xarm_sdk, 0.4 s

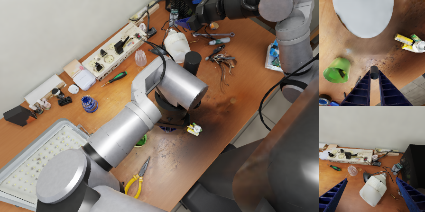R 444 -203 244, 81 16 -56, 18 -98 -2, 103. L 241 84 79, -6 7 -100, -81 -59 1, 17. Camera 154 213 720, 24 -25 -94, -71 -70 0
right.set_servo_cartesian([444.1, -202.8, 243.9, -177.7, -56.0, 8.3])
right.set_gripper_position(850)
left.set_servo_cartesian([241.0, 84.3, 78.9, 179.7, 5.0, -53.8])
left.set_gripper_position(140)

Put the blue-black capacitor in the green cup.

left.set_servo_cartesian([266.2, 134.4, 90.1, 179.8, 8.5, -41.3])
left.set_gripper_position(83)
